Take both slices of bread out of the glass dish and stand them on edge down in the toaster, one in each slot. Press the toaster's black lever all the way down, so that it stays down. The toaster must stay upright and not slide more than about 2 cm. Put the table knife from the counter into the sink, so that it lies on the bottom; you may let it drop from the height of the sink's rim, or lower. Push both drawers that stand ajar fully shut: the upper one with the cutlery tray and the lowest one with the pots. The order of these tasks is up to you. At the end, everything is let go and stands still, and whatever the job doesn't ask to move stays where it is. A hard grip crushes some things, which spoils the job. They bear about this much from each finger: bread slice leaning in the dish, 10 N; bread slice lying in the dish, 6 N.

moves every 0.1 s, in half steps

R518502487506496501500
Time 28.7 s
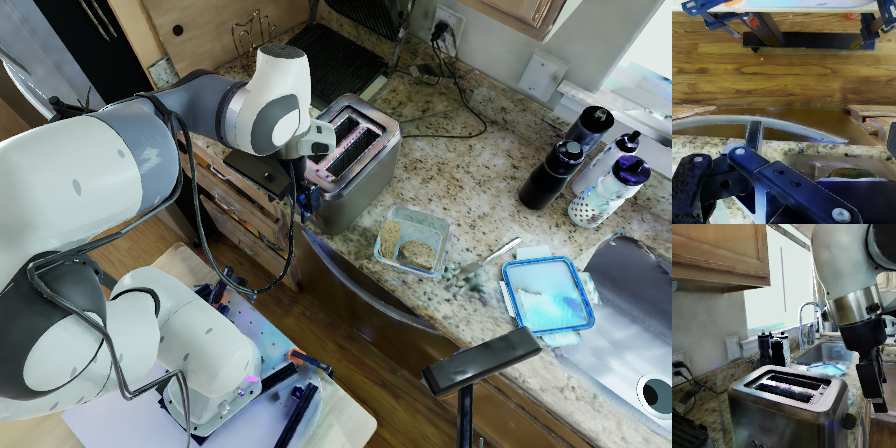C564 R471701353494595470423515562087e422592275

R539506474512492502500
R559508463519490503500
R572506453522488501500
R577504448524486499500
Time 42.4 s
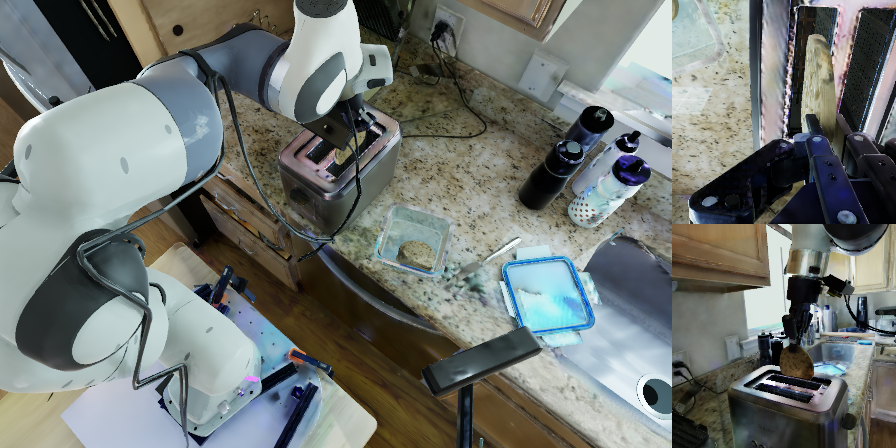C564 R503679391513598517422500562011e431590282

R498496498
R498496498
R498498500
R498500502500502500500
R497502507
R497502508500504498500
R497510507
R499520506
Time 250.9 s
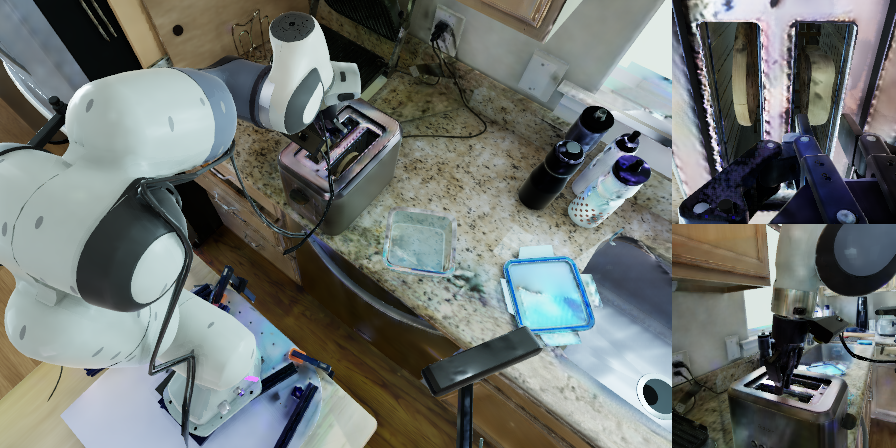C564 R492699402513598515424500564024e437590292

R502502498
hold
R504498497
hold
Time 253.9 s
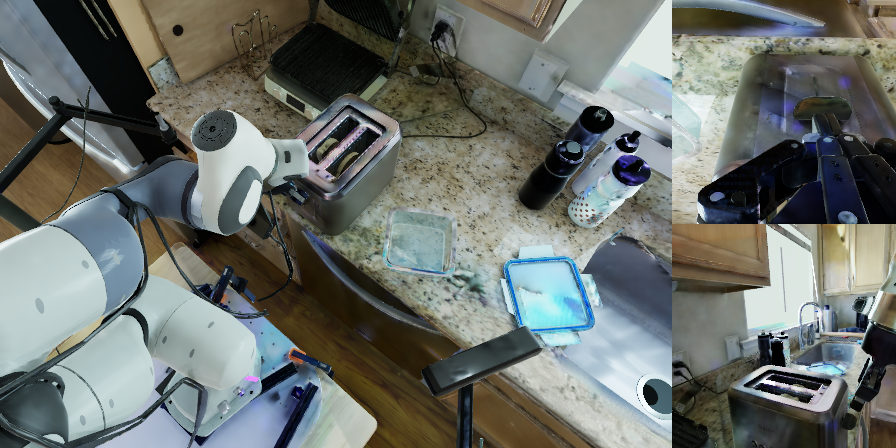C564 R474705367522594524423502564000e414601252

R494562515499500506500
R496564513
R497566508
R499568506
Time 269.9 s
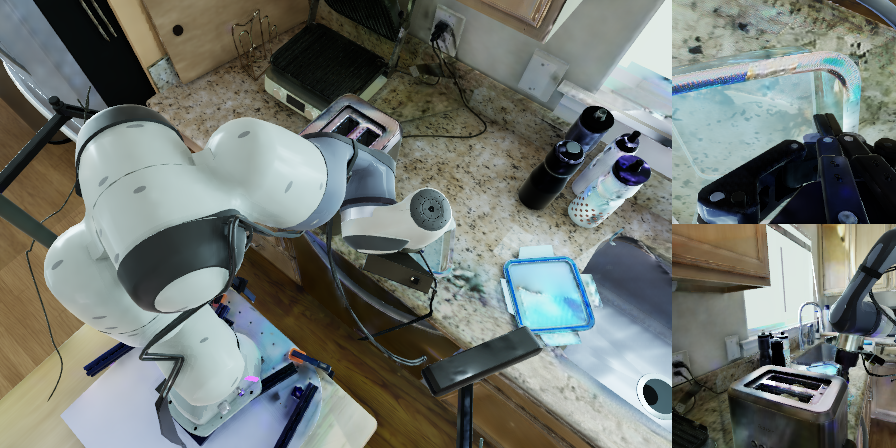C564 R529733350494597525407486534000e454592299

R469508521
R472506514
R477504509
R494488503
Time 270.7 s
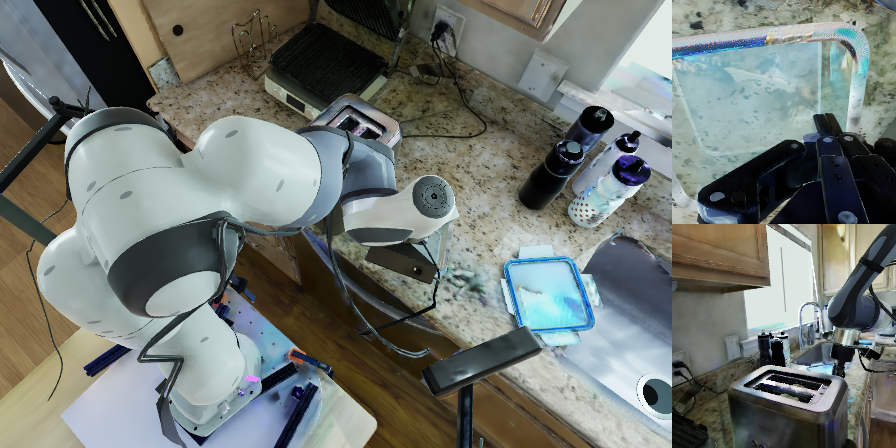C564 R531727353495597525407487534000e451592297

R514394486
R504428485
R496462484
R492488487494500503500
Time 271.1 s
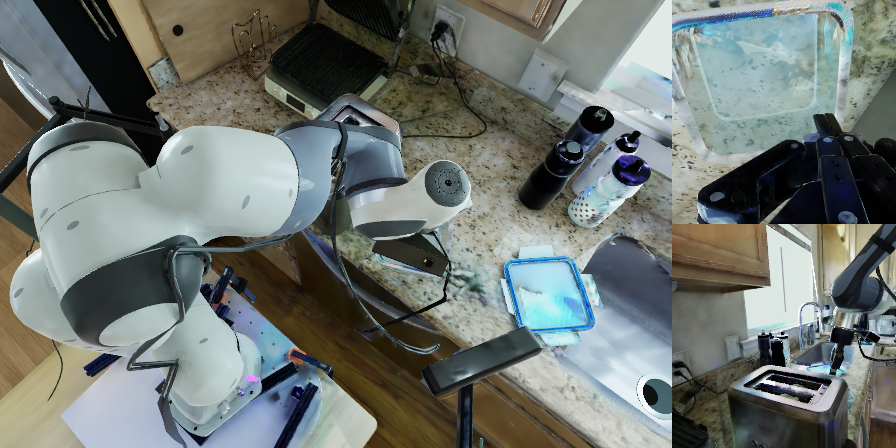C564 R533715353496596527407486534000e446590291

R492502487492500503500
R492504487492500503500
R492504487492502503500
R495502491494502503500
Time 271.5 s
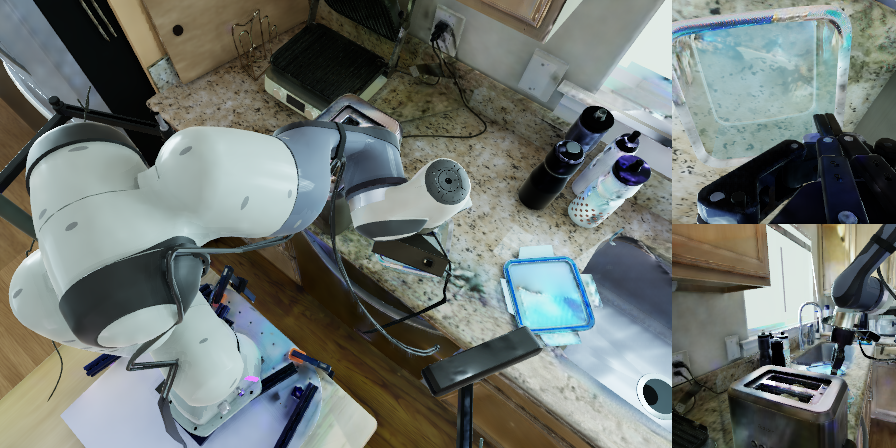C564 R532715352495597525407486534000e445590291

R497502494
hold
hold
R499498504
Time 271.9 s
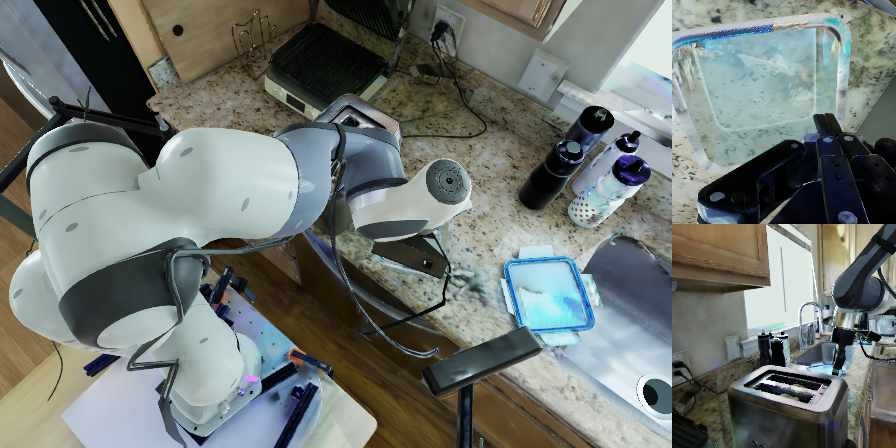C564 R532716351494597524407486535000e445590291

R499498504
hold
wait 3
R498498502500498498500e498500498
R487500510497492494500e492498497
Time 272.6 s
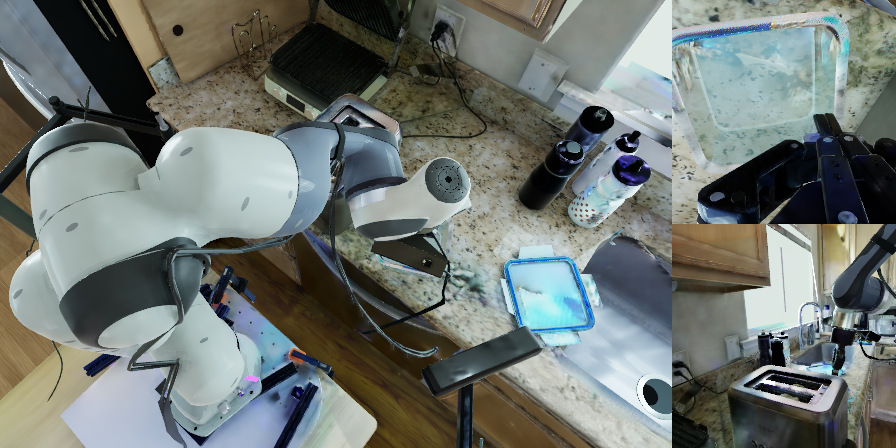C564 R531716352494597523407486534000e445590291

R471500522492482489500e485498492
R451502539487472482500e476498487
R427502557486462474500e467496479
R405504570487452467500e459496469
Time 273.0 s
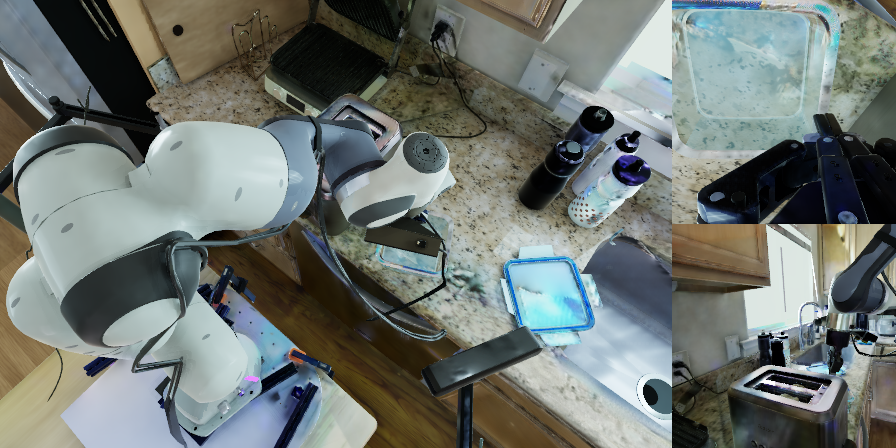C564 R528716356498599516403494523000e444590290

R384500581491442463500e454496460
R363496588494434458500e452498450
R344492595502428457500e455500440
R312494598508422460500e460502435
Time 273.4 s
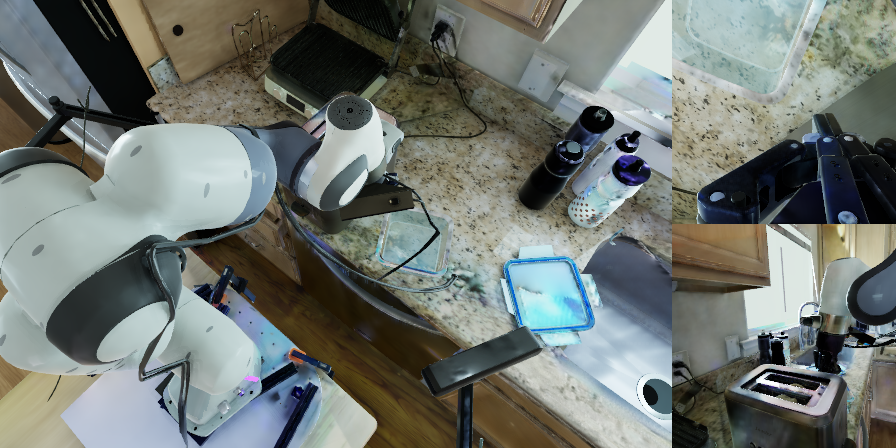C564 R516710371520597514403522487000e438590285

R315520575505442479500e473502453
R500500500500500500500
R500500500500500500500
R518510485497506507500
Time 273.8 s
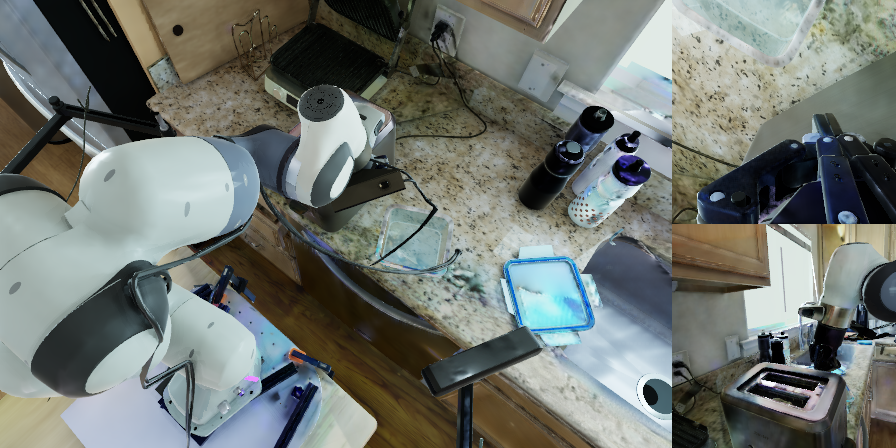C564 R514705373525595517406528482000e436590279

R508506499
R505500509
R505502509
R509502507e499498518
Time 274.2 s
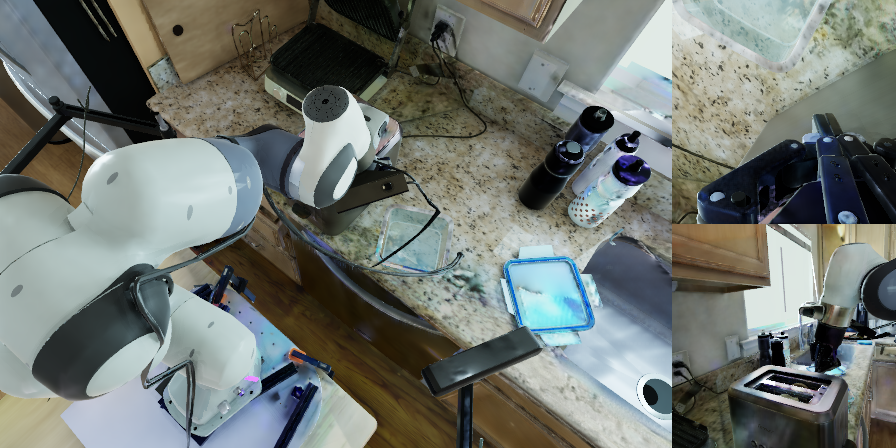C564 R515705373525595517406528482000e437590278

R507504505e499498518
R505506505
R505508505
R505508505
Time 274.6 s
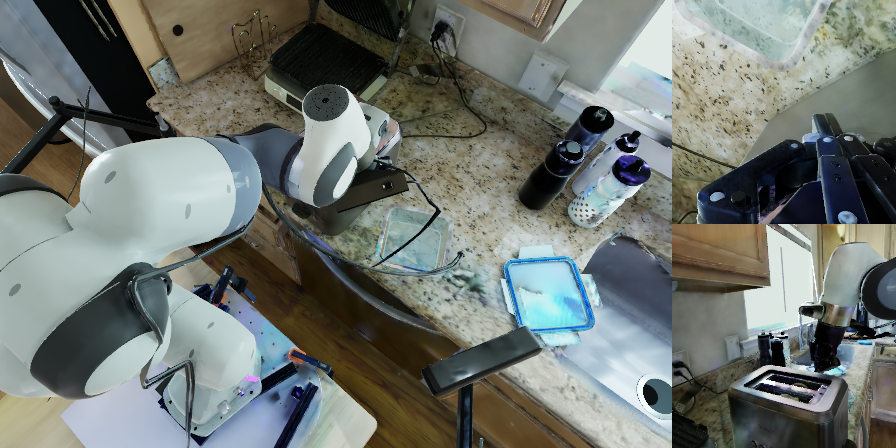C564 R515704373525595517406528482000e436590278

R505508503
R507508503
R505506503
R503504504
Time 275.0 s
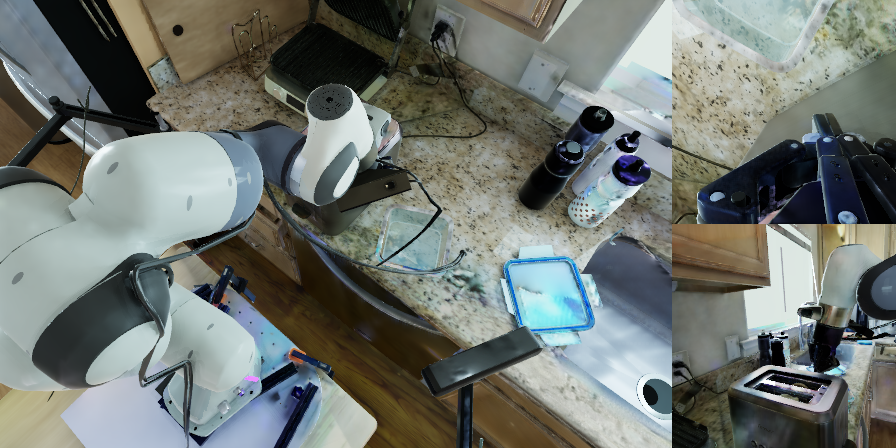C564 R516705373524596517406527481000e437590281

hold
hold
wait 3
R503492493
R507486491
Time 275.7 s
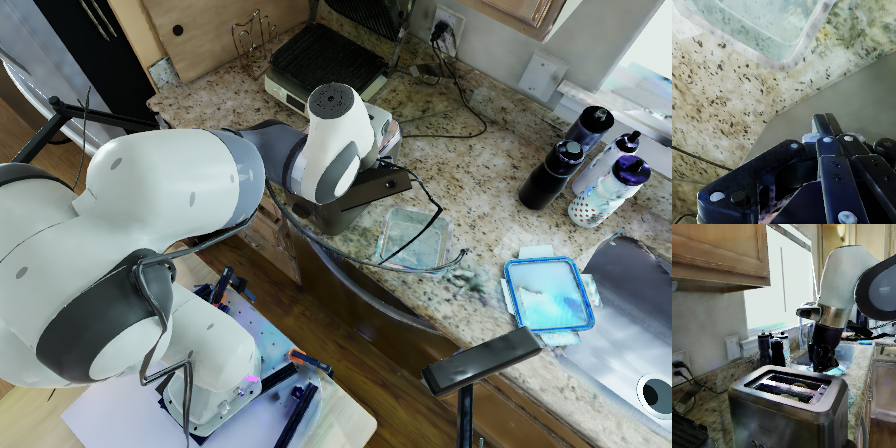C564 R516706374524596516406527481000e437590281

R510480486
R512476482
R509474478
R509472477
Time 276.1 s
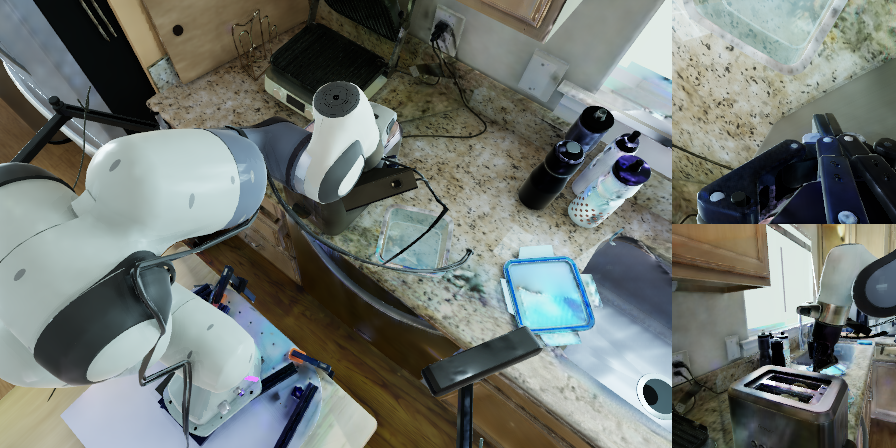C564 R518704373524596516406527480000e437590281

R506470475
R505470475
R501474480
R495480482
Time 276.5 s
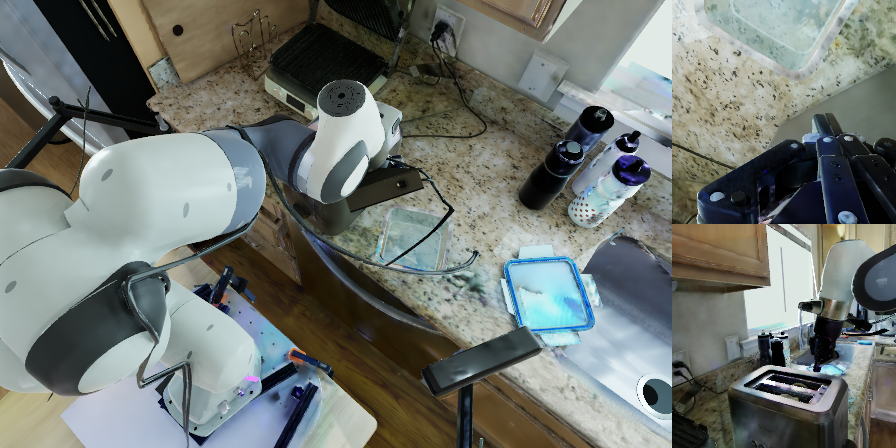C564 R520702371524596516406527480000e436590279

R494486487
R492490489
R492490489
R492490489
R492492489
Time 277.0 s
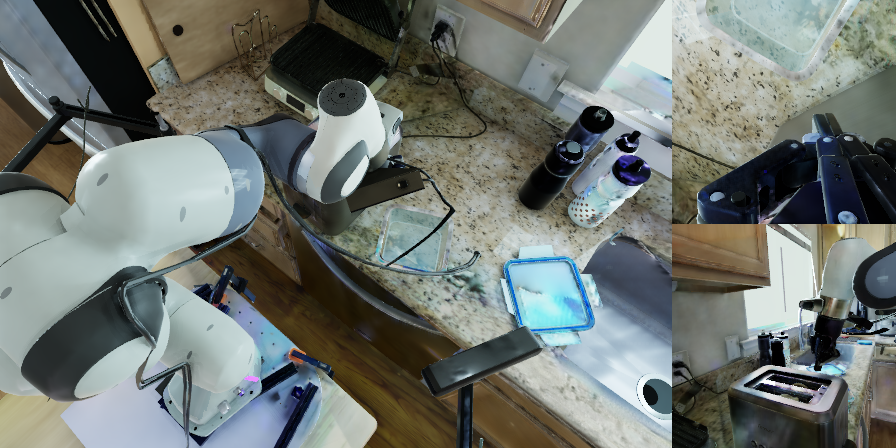C564 R520701370524596516406527481000e436590278

R493494491
R491498495
R492502497
R492504501
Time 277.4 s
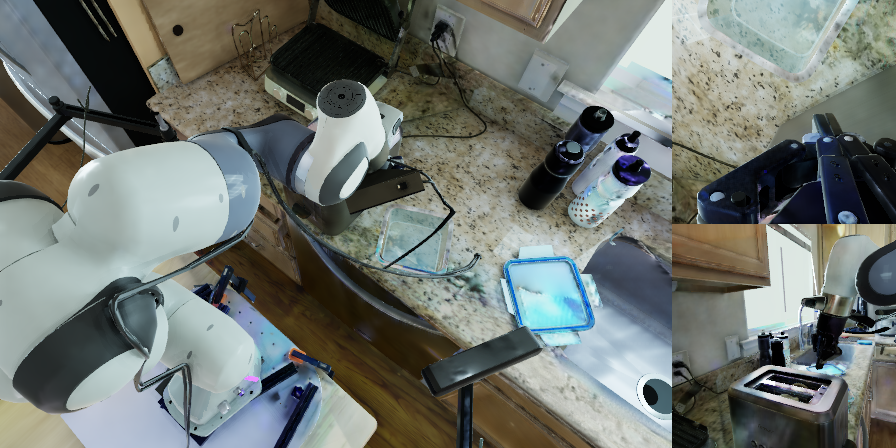C564 R520699369524596517406527481000e435590276

R496504503
R499504504
hold
hold
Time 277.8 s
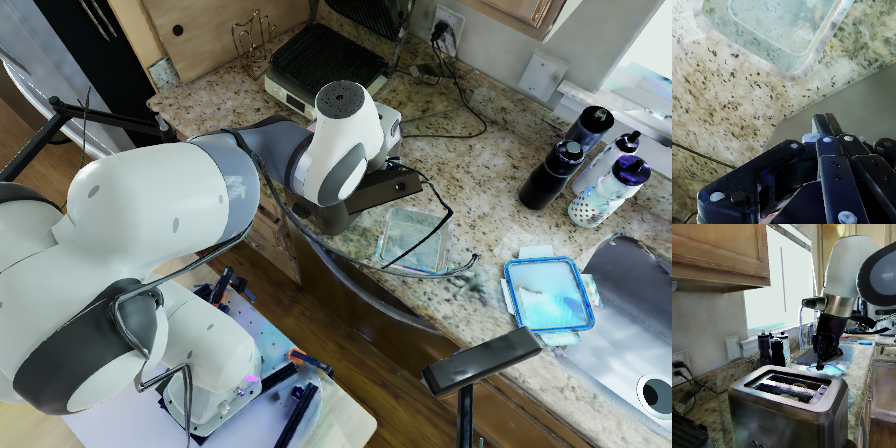C564 R519700369524596517406527480000e435590276

hold
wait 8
R497474496
R493444491
R476414489502508502500
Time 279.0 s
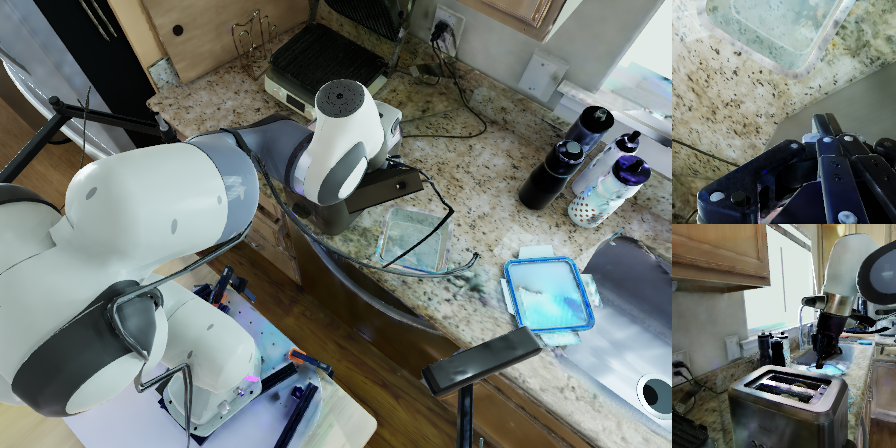C564 R519698369524596517406527481000e434590275

R458388486503516506500
R434402491505526509500
R417426496508536513500
R409456501508540515500
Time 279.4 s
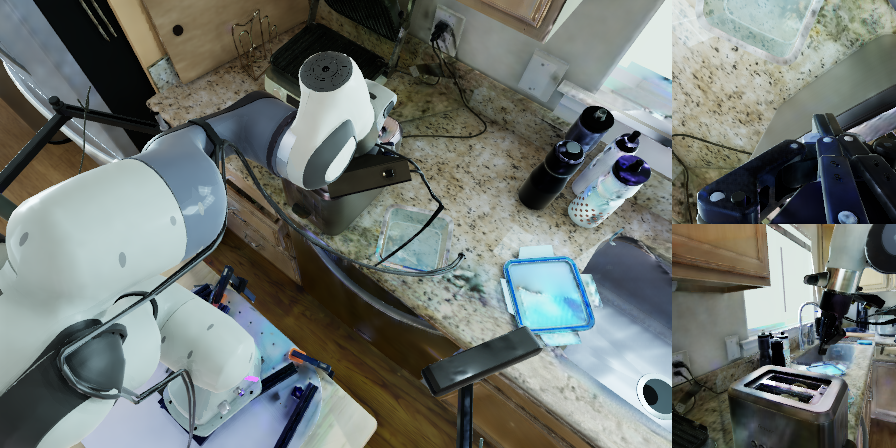C564 R512685369522596518403524493000e428592267

R408478503507544517500
R409490501507546517500
R409492499507546517500
R409490497507546517500
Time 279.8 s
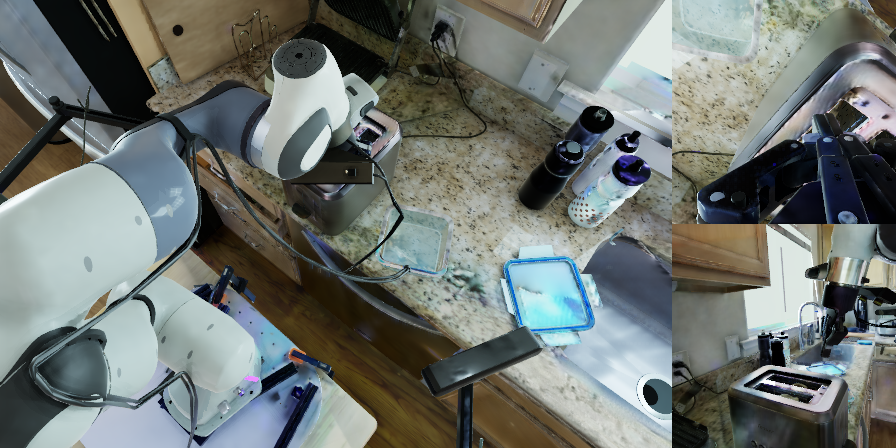C564 R500684372517597517402515514000e424594263

R408486495507546517500
R410486495508546517500
R410486495508546515500
R410496493506544515500
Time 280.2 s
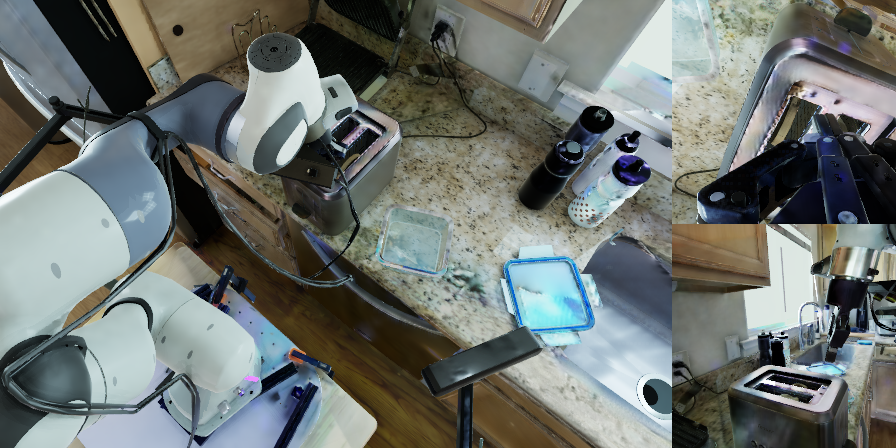C564 R489683373513597518406507533000e420595261

R410504493504540514500
R414518494504536512500
R418528494502532512500
R422536493501528510500
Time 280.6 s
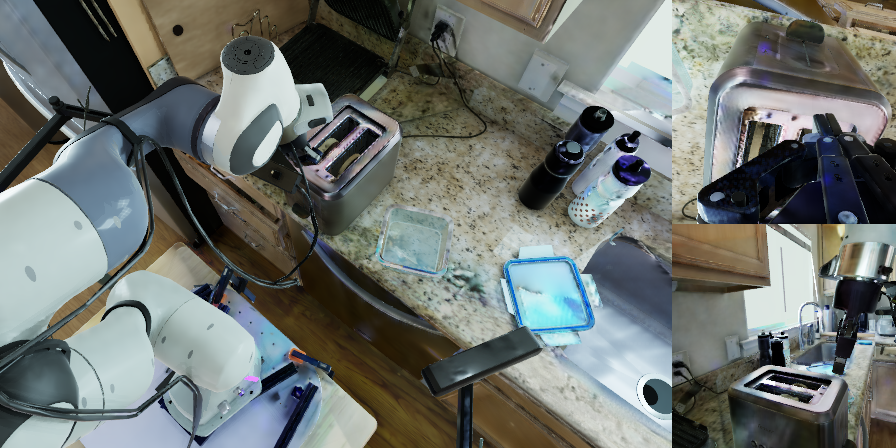C564 R476686374509598518414499550000e416597258

R429542496501524508500e472512490
R431544500501524506500e475510492
R435546499501522506500
R437546499501522506500
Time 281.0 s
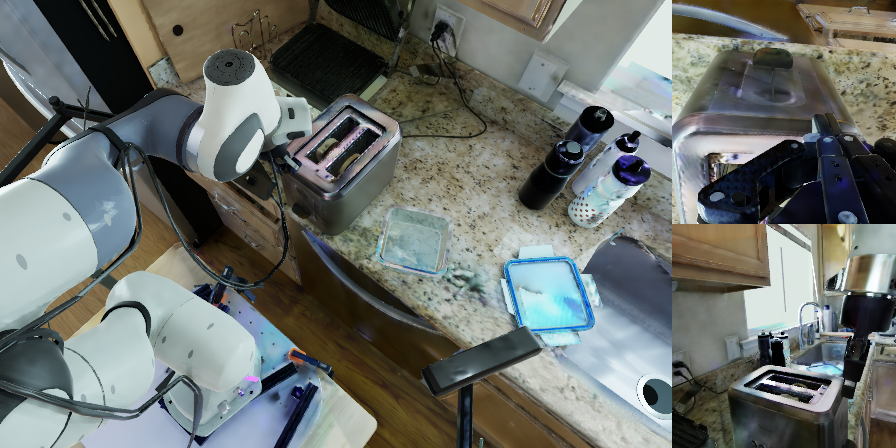C564 R466693375506598516419496558000e415597258

R437546501501522506500
R436548503501522506500
R434550505501522506500
R434552505501522506500
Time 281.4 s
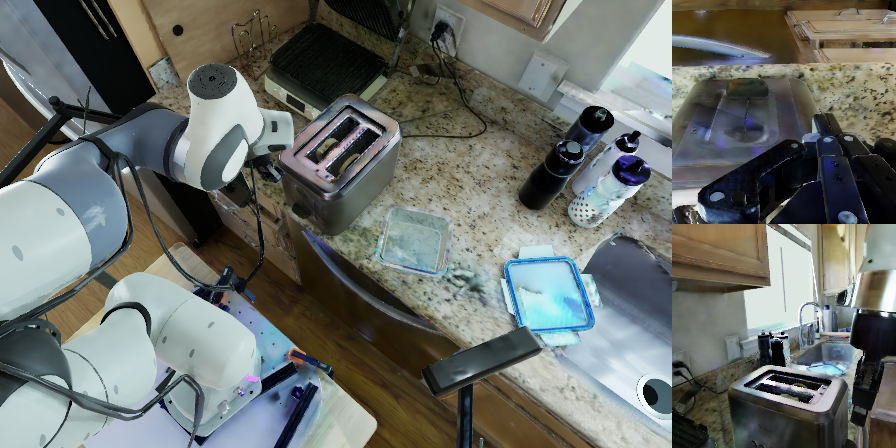C564 R457700375505598517425493566000e414598258

R434554507499522508500
R435556509499522508500
R435558511499522508500
R435560511497522508500
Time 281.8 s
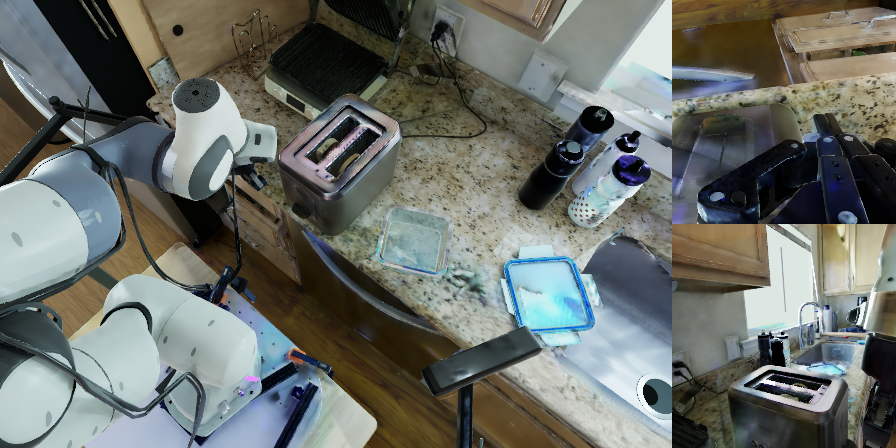C564 R448707376503598517432490572000e415597260

R435560511497520508500
R453546509497516507500
R457542508497514507500e499488538
R459538508497514507500e497490537
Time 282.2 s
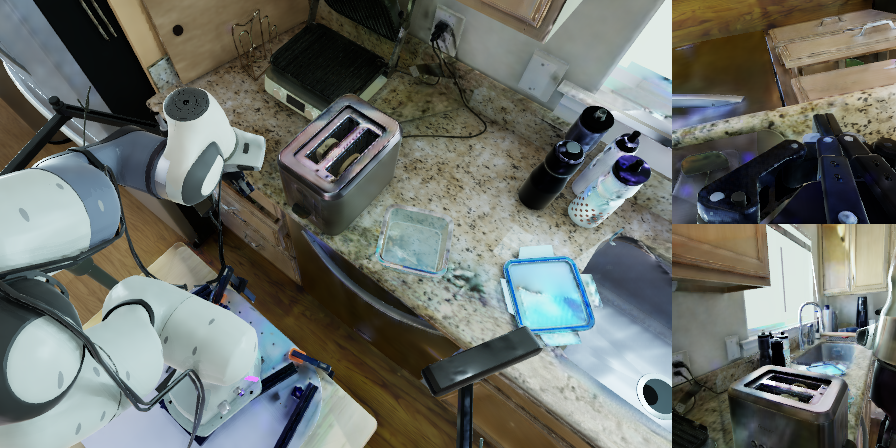C564 R441713377501599516437488576000e416595264

R461536508499514506500
R473530506499512504500
R476528503499512504500
R478524503499510504500
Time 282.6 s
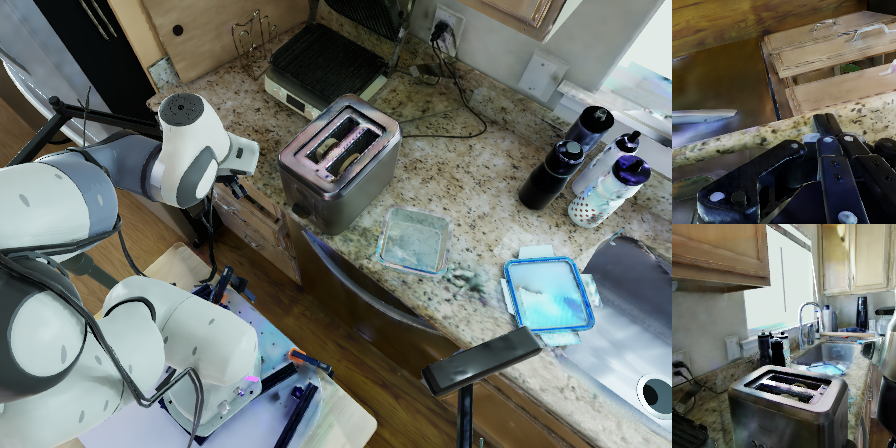C564 R437717378500599517440487579000e416594267

R478524503499510504500
R476522503499510504500
R474522502497510505500
R474522502497508505500
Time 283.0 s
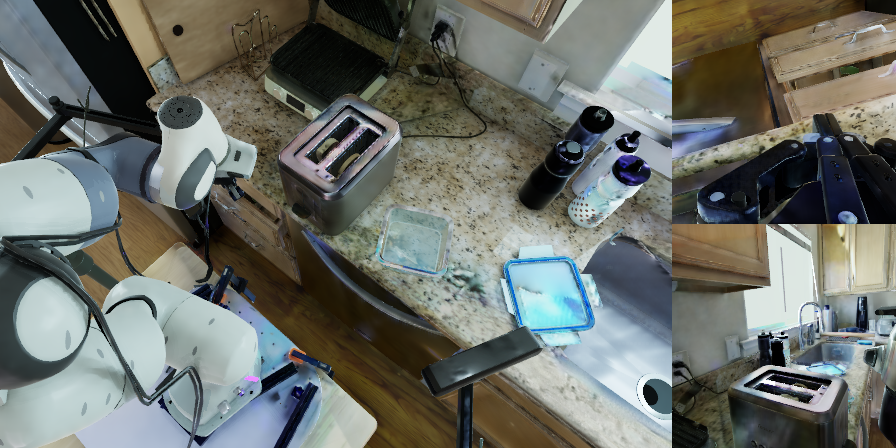C564 R435719378499599516443486581000e417594269

R476520503498508502500
R480516503498506502500
R482512503498506502500
R486510502
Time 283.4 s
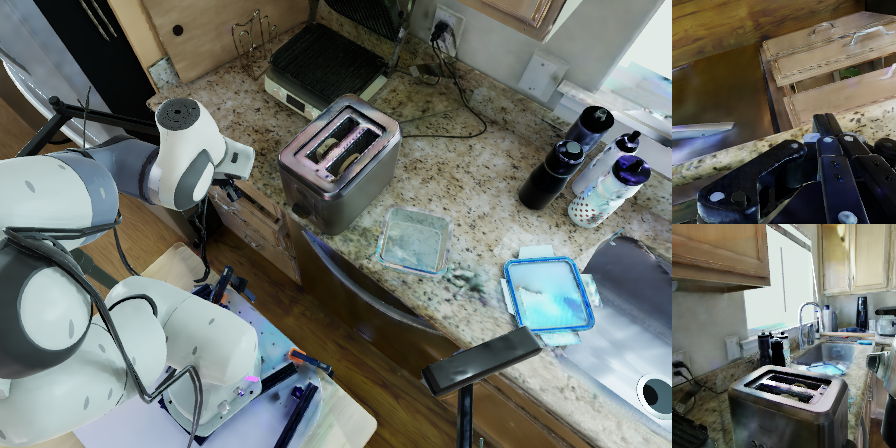C564 R434720378500599516444486581000e417593270

R486508502
R486508502
R486508502
R488508502
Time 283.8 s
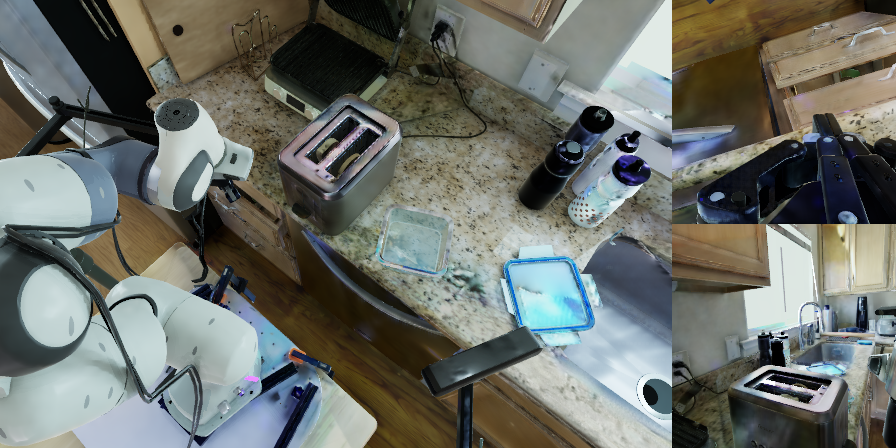C564 R433721378499599516445486582000e417593271

R492504503
R496502503
hold
R499498504
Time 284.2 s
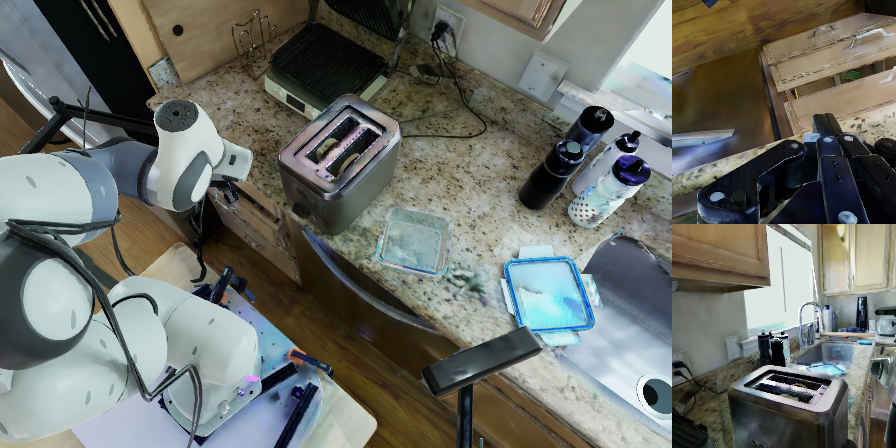C564 R433722378499599515445486583000e417593271

R499496504
R501496504
hold
hold
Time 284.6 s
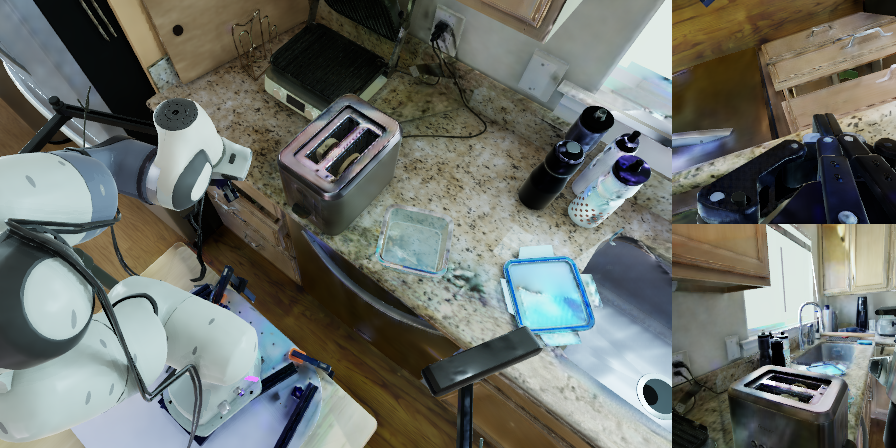C564 R432721378499599516445486583000e417593272

hold
R502502498e500500502
R506504497498500498500e501498506
R510508497495502497500e504498512
R516514496493502493500e505496521
R524518497490502489500e506494529
R532524497490504485500e510492541
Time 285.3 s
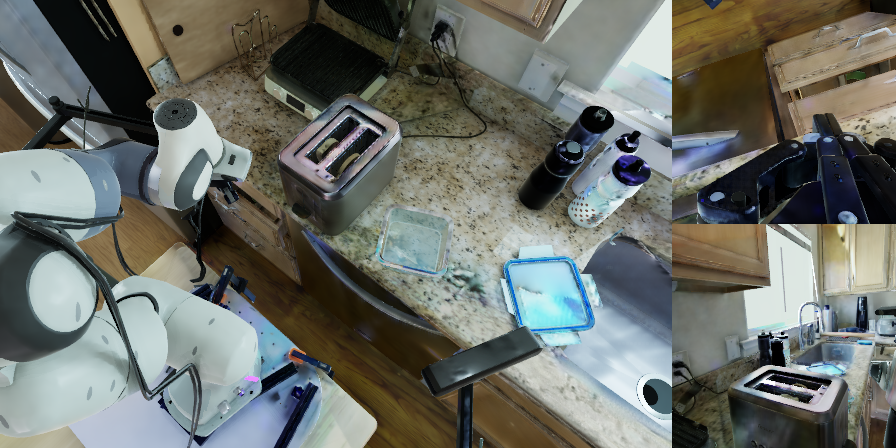C564 R433723378501599513447489584000e418593274

R538528499488504484500e511490551
R540532500487504482500e514490559
R541536502487504482500e518490566
R541540502487504480500e522492572
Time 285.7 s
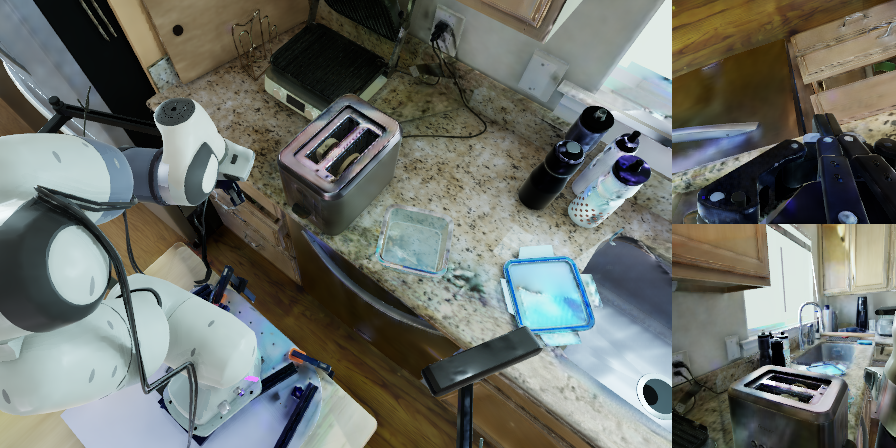C564 R438727377509599507449499586000e420591280

R541544504489502479500e527492575
R539546504489502481500e531494578
R535548505492502483500e538496579
R531550506492500483500e542498581
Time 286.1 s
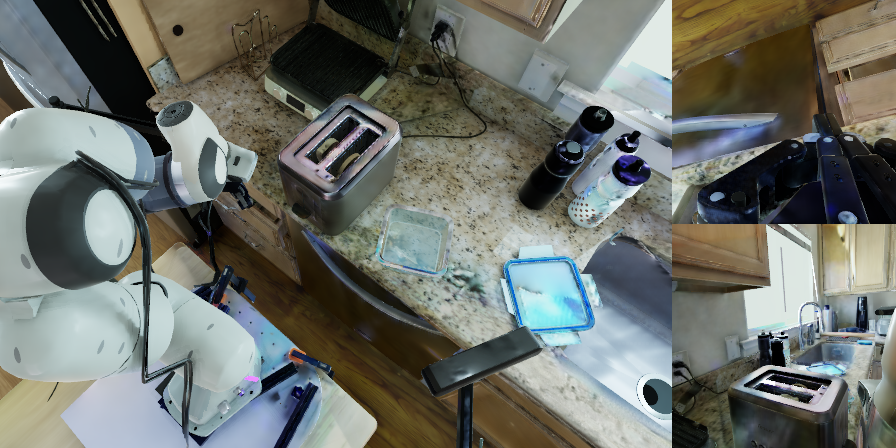C564 R443733376519598501451509587000e424591290

R527552506494500485500e546502580
R523554509496498486500e550506582
R518556510499498490500e556508579
R513556508501498492500e560512578
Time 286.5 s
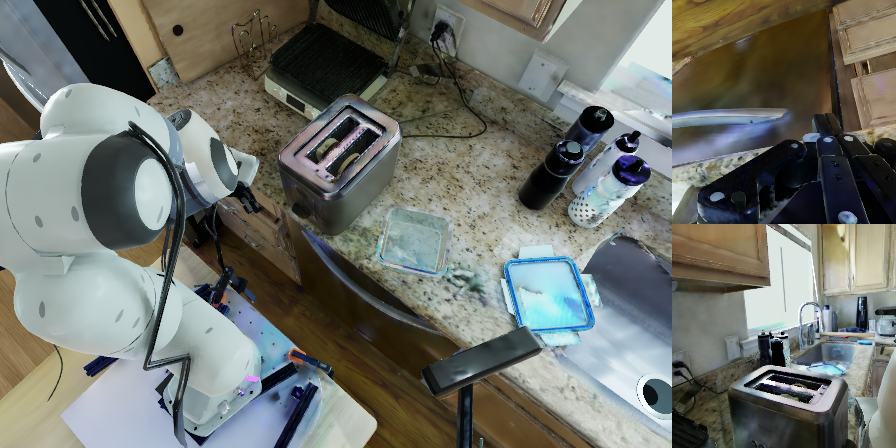C564 R447741377527596499452514587000e431591301

R507558509503496495500e563514574
R503558508504496497500e567518571
R497558507506496501500e568522567
R491556505507496503500e569524561
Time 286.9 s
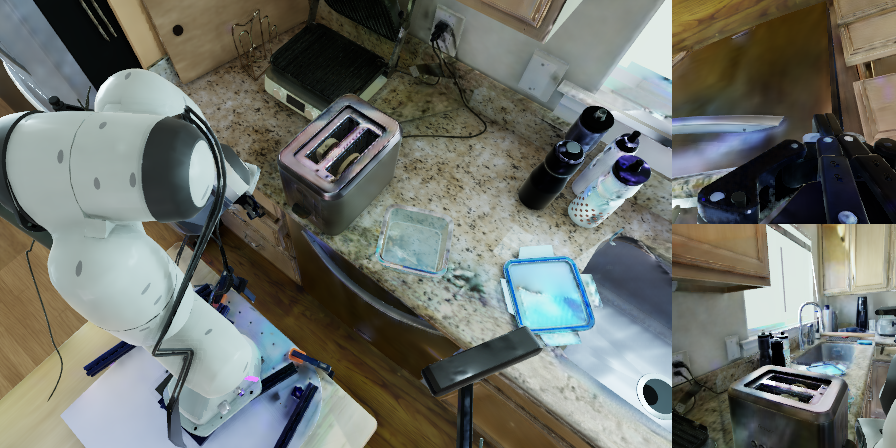C564 R447749378529596501452513587000e439593311

R487552508509496507500e573526556
R483550507509494509500e574528550
R479546505512494512500e573530544
R476544503512496512500e572532540
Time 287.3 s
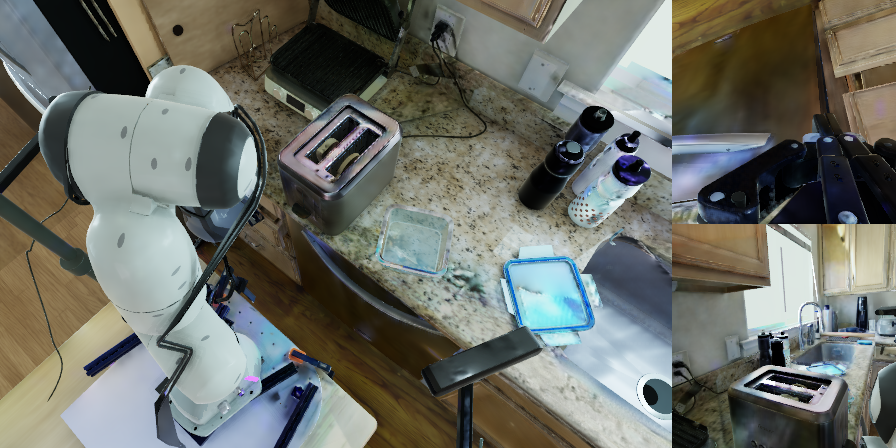C564 R445755378526596506451508587000e448597318

R474540502512496514500e570532534
R472536502510496515500e567532529
R472532502510496517500e562532525
R474528502510496517500e557530520
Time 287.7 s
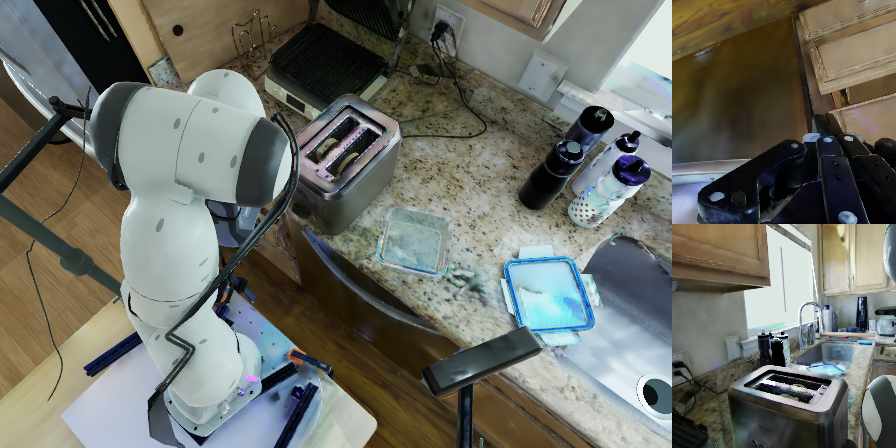C564 R441761379518598512451499587000e458602323

R476524499510496515500e553528517
R478520499510496515500e548526511
R478516499510496513500e542522508
R482512499508496511500e535518505
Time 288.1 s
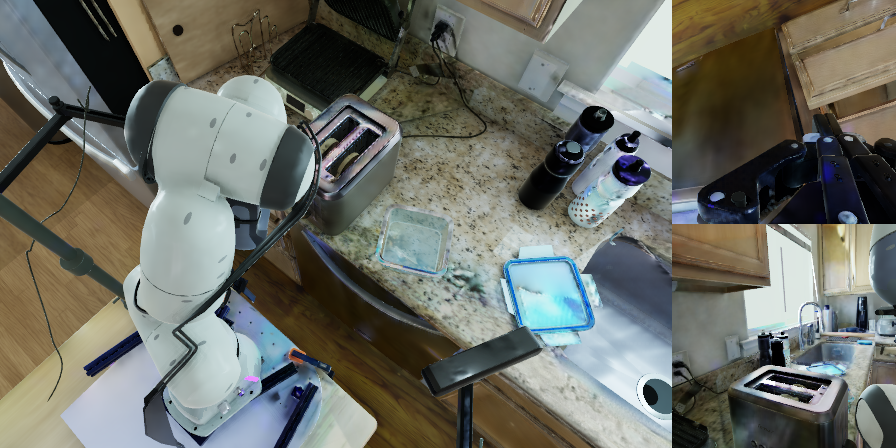C564 R438765379512598516451492587000e464605325

R484508498505496509500e527514502
R488502498505496505500e518508499
R492498497505496503500e512502496
R495496497504496501500
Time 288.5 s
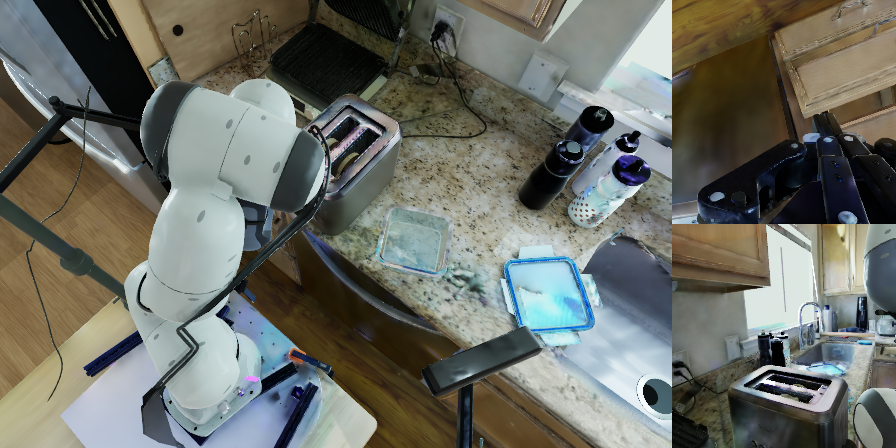C564 R437766379509598517452489587000e467607326

R499496494504494499500
R499496494504494499500
R499496494502494500500
R501496494
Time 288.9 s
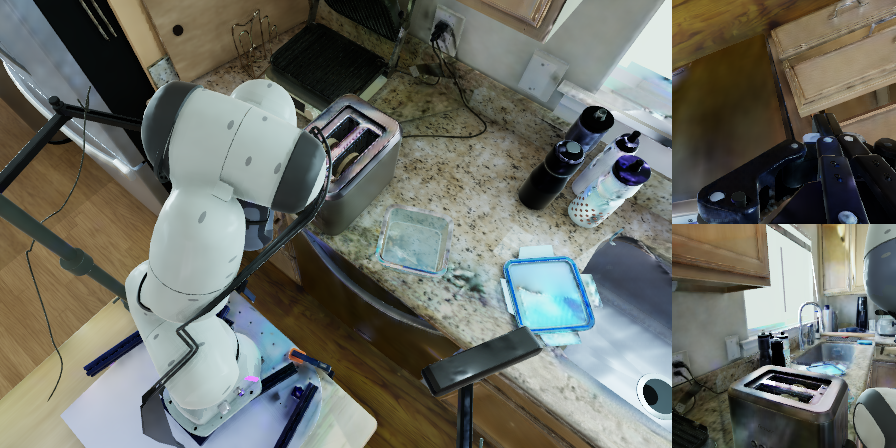C564 R437765380509598519451488586000e468607326

R501498492
R501500490
R499500490
R499500492
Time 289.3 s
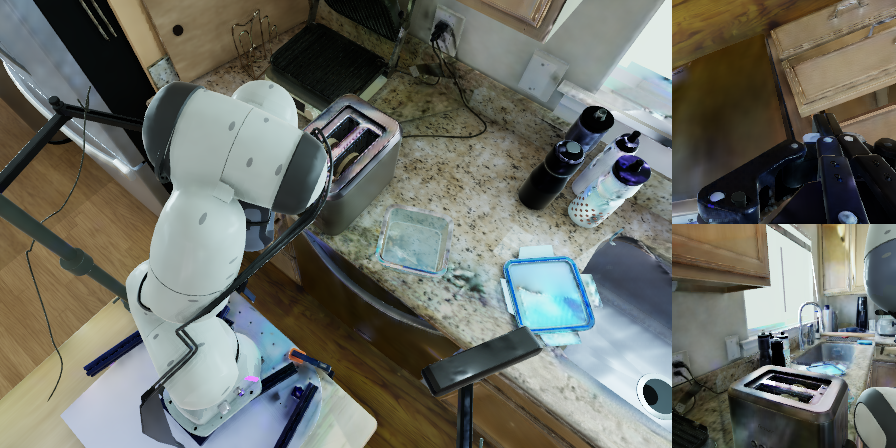C564 R437765379508598519450488586000e468607326

R499500496
hold
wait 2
R492508517498492500500
R485518536494486501500
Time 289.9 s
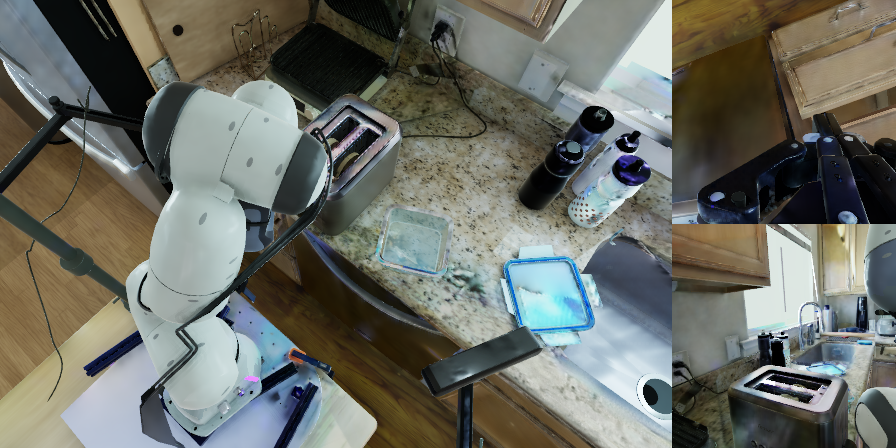C564 R436766379508598519449488585000e468608326

R475530554492480499500
R468542569490478499500
R464556572487476496500
R464566570487476494500
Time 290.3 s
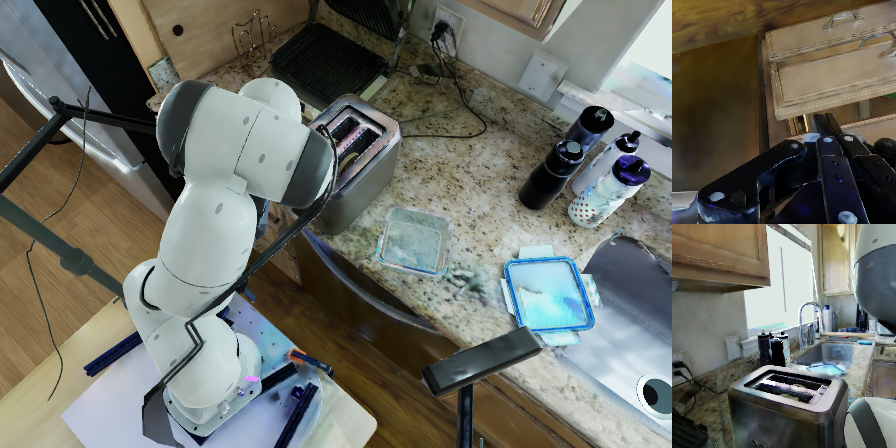C564 R433768387507598517439491579000e470612331

R466576561488476488500
R469580555490474483500
R474586544490474475500
R477590538491472469500
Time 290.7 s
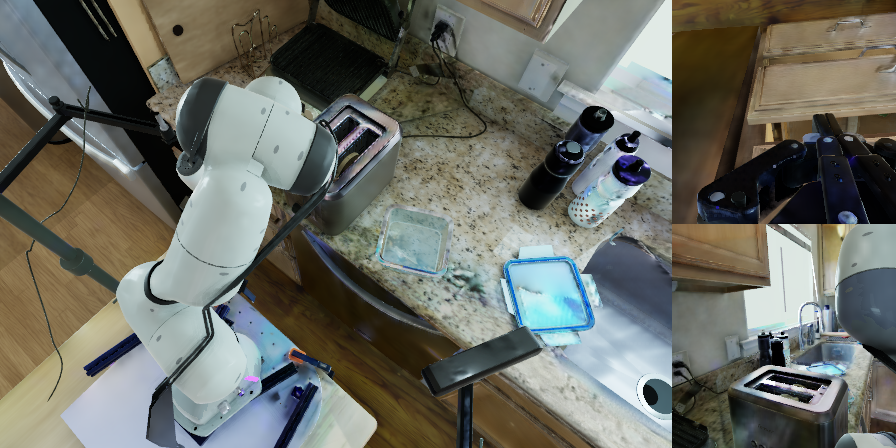C564 R429777393514598514429500570000e470621341

R479592533495472464500
R480592531499470462500
R482592531500470460500
R486592528500470460500
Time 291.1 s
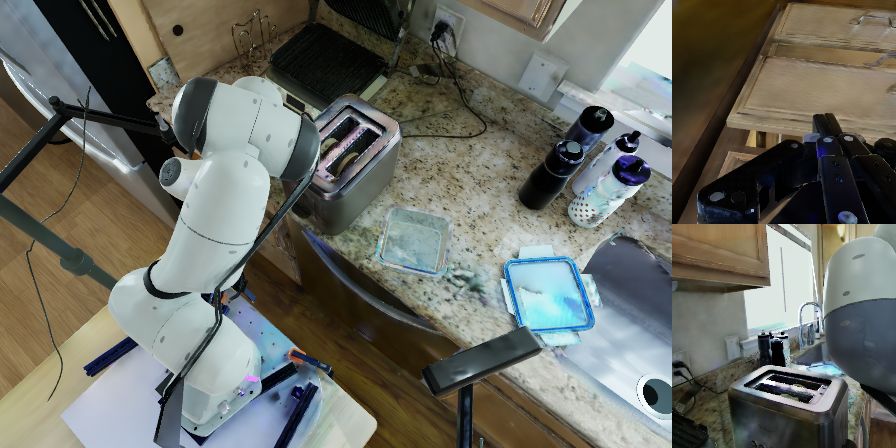C564 R426788396529594516420515559000e463631352

R486592530502470459500
R486592530502470459500
R488590530503472461500
R490586530503472461500
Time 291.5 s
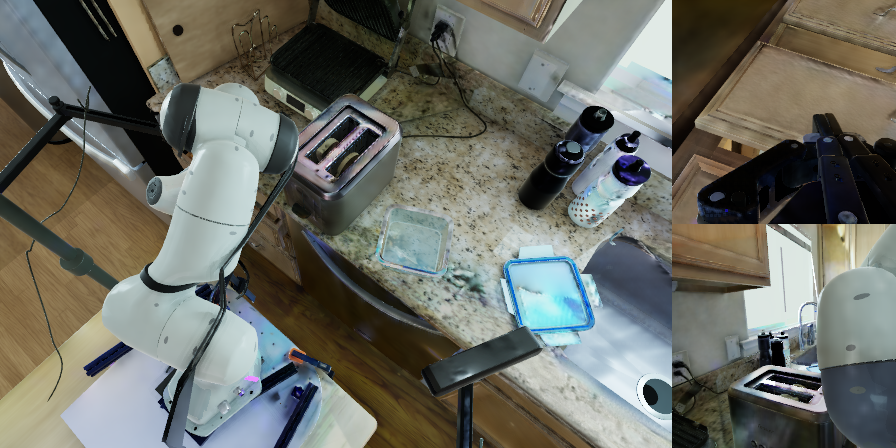C564 R423798399541589521417527549000e454641360

R505568538503478467500
R519550546504484473500
R531530550505490481500
R540518553506494485500
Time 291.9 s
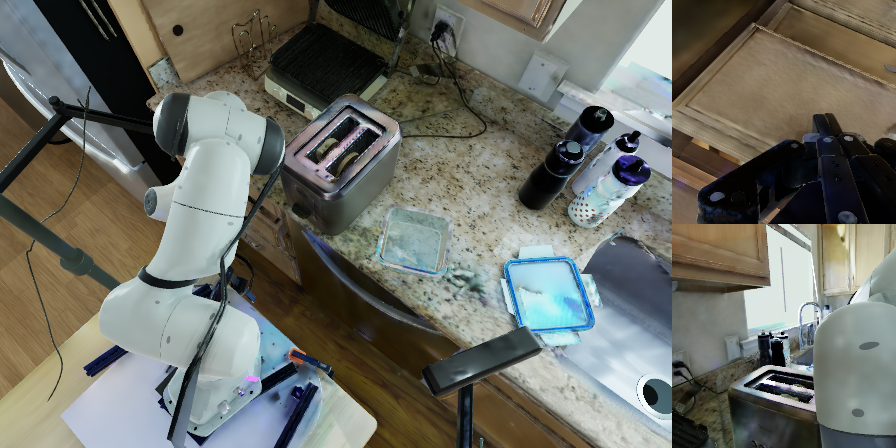C564 R424806404550582527417536543000e447650365

R544510550506496487500
R541508547506496487500
R541508549506496487500
R544508550506496487500
